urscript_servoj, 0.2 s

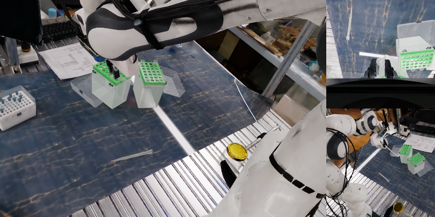R joints 28 -7 -9 -130 -20 120 -24, 481 109 269, 5 -28 -96, 99 15 1, 14. Camera -51 442 774, 49 -53 -69, -55 -80 23
servoj([0.4956, -0.1163, -0.1563, -2.2719, -0.3476, 2.0962, -0.4175])
rq_move(213)

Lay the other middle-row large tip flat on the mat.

servoj([0.5057, -0.0715, -0.1042, -2.3404, -0.5344, 2.1322, -0.2181])
rq_move(230)
